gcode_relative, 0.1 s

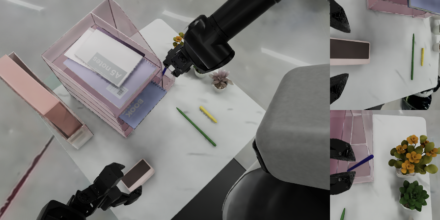R 522 -154 132, 36 -3 -93, -93 -10 -36, 20. L 317 203 86, 1 -64 -76, -100 -1 0, 81. Camera 153 204 970, 29 -26 -92, -67 -74 0

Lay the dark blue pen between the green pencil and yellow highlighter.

T1 G91 G1 X3.3 Y1.8 Z0.1 A0.0 B-0.8 C1.6 S21.1
T2 G91 G1 X0.0 Y0.0 Z0.0 A0.0 B0.0 C0.0 S84.0
